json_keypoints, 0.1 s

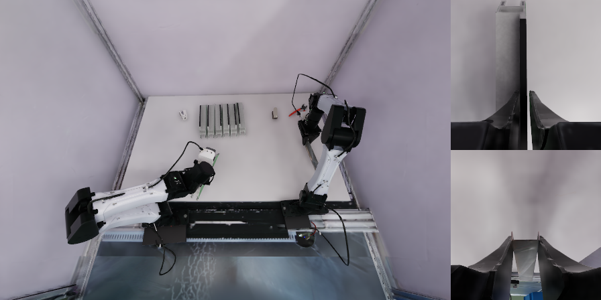R 326 -407 50, -9 0 -100, 7 -100 -1, 25. L 171 109 109, 71 -31 -63, -43 -90 -4, 7. Camera -145 29 852, 49 -1 -87, -7 -100 -3
{"right": {"points": [336.9, -407.3, 169.1, 324.8, -384.5, 49.8, 328.1, -429.7, 49.4]}, "left": {"points": [85.7, 146.7, 185.4, 164.9, 97.2, 108.9, 176.5, 121.5, 109.9]}}

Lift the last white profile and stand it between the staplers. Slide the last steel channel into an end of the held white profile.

{"right": {"points": [337.1, -361.5, 174.9, 331.6, -346.8, 55.5, 327.6, -366.4, 54.9]}, "left": {"points": [83.8, 145.4, 190.1, 142.2, 67.4, 119.4, 156.7, 81.1, 119.0]}}
